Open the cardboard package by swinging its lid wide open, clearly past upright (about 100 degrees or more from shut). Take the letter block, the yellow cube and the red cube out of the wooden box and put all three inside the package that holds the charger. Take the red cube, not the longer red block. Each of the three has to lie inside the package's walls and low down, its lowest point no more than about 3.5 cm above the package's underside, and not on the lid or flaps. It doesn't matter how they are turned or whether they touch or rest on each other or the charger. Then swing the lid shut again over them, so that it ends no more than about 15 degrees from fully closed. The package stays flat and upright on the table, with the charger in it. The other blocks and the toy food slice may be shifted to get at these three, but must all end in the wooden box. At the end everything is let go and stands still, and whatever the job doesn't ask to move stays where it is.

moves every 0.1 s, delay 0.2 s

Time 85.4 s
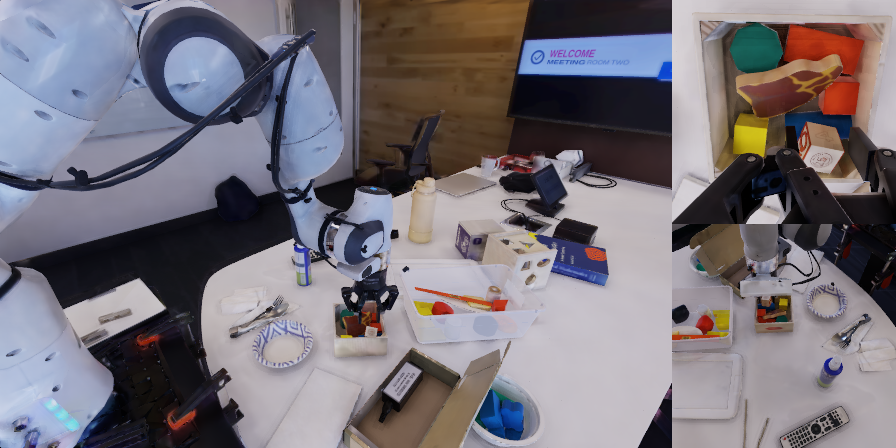C527 R519650407500600499600500504042e461499354

hold
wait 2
R500503501
R501506501
R502506502
R503508502
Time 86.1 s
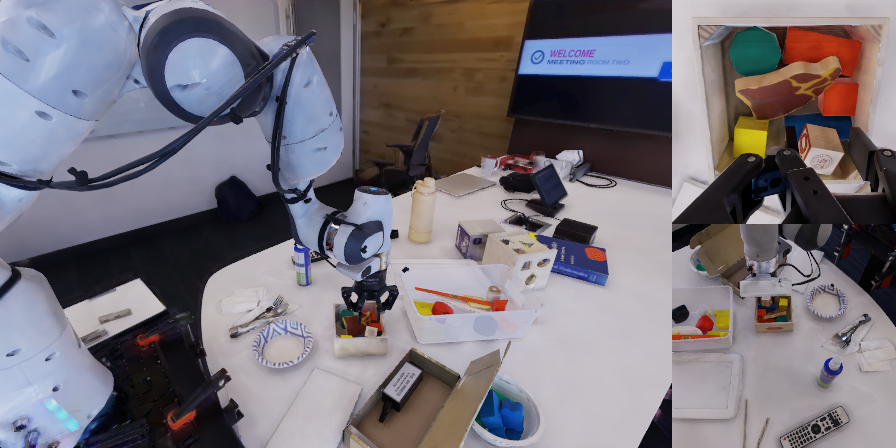C527 R519650407500600500600500503042e461500354

R504508502
R504507502
R506508500
R507508499
R507507499
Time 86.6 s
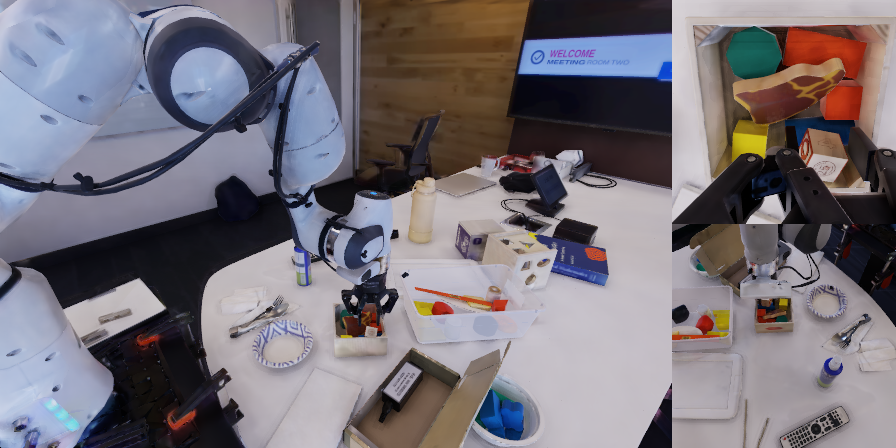C527 R519653407499600500600501503042e462502354

R505506497
R504505496
R503503496
R503503494500500499500
R502503493500502499500
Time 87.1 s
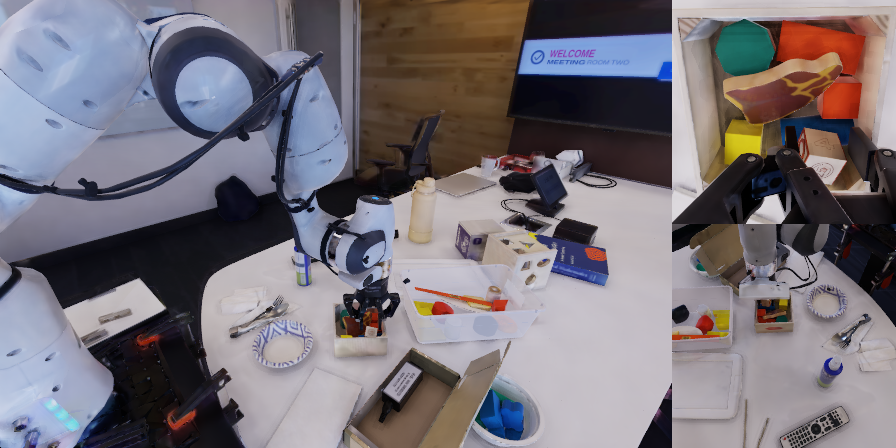C527 R520655405500600500600500502042e463503354

R501503493
R499504492500509500500
R497504492500516500500
R496502493500517500500
R495501496500511500500
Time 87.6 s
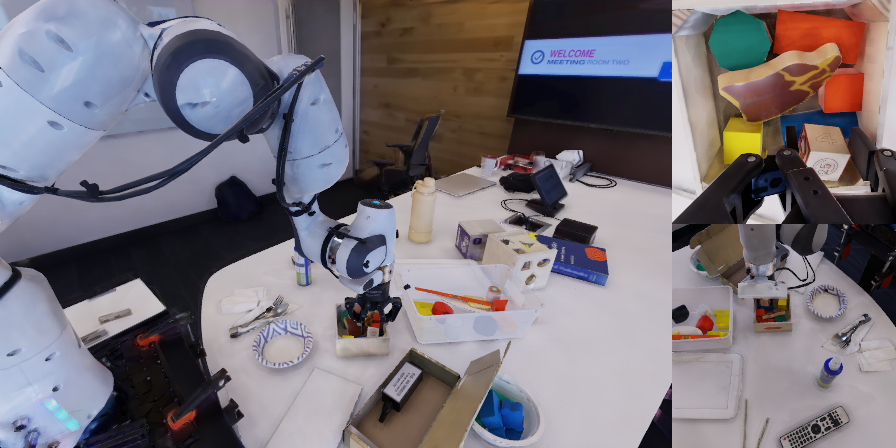C527 R521657403500600500600500494042e463504354

R495499498500506500500
R495498498
R495498498
R495498498
R495498498
